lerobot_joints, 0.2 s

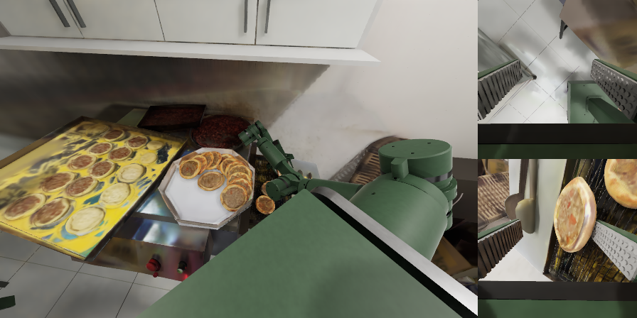R joints 145 -95 102 45 -40 -115 18, 443 -622 73, -33 -39 -86, 44 75 -50, 85. L joints -119 -82 109 -140 -22 147 -36, 446 430 268, 30 -2 -95, -1 -100 2, 85. Torso joints 337. Base. Head -36 45. Camera 99 -35 792, 57 -42 -71, -59 -81 0
{"right_j1.pos": 144.9, "right_j2.pos": -95.1, "right_j3.pos": 102.4, "right_j4.pos": 45.5, "right_j5.pos": -40.5, "right_j6.pos": -115.3, "right_j7.pos": 18.2, "right_grip.pos": 100, "left_j1.pos": -119.0, "left_j2.pos": -82.5, "left_j3.pos": 109.3, "left_j4.pos": -140.5, "left_j5.pos": -22.0, "left_j6.pos": 146.7, "left_j7.pos": -36.5, "left_grip.pos": 100, "t1.pos": 336.8, "forward.pos": 0.0, "left.pos": 0.0, "turn_left.pos": 0.0, "pan.pos": -35.9, "tilt.pos": 44.9}

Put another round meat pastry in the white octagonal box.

{"right_j1.pos": 145.8, "right_j2.pos": -95.2, "right_j3.pos": 101.1, "right_j4.pos": 43.3, "right_j5.pos": -42.6, "right_j6.pos": -116.8, "right_j7.pos": 22.4, "right_grip.pos": 100, "left_j1.pos": -119.0, "left_j2.pos": -82.5, "left_j3.pos": 109.3, "left_j4.pos": -140.5, "left_j5.pos": -22.0, "left_j6.pos": 146.7, "left_j7.pos": -36.5, "left_grip.pos": 100, "t1.pos": 336.8, "forward.pos": 0.0, "left.pos": 0.0, "turn_left.pos": 0.0, "pan.pos": -35.9, "tilt.pos": 44.9}
